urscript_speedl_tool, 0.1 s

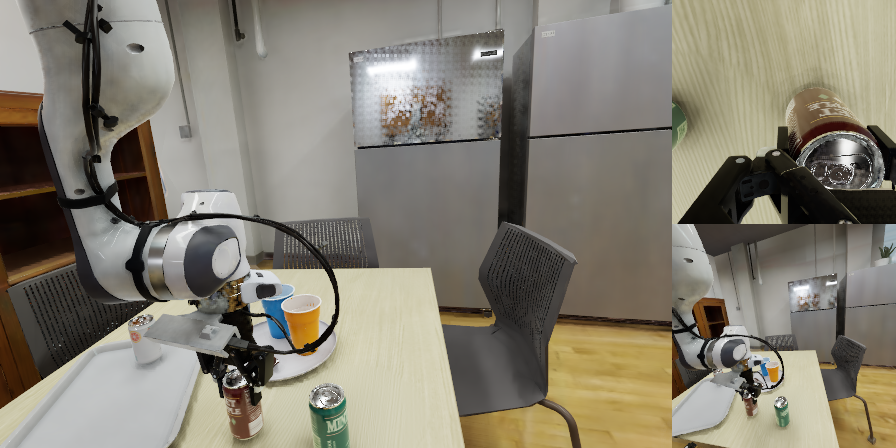R -195 406 513, -1 100 0, -93 0 36, 59. Camera 485, -2 24 97, 100 8 0

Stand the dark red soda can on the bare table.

speedl(in_tool([0.001, -0.002, 0.005, 0.00, 0.00, 0.00]), a=5)
rq_move(199)
